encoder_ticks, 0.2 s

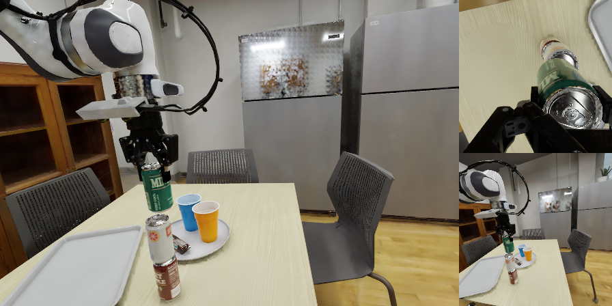R joints -8 -18 8 -145 1 128 2, 428 -4 316, 1 -2 -100, 9 100 -1, 59. Camera -16 -327 485, 93 30 -24, 28 -96 -8
1959,1844,2133,395,2061,3504,2067,59

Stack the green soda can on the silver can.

1965,1849,2134,384,2076,3512,2065,19
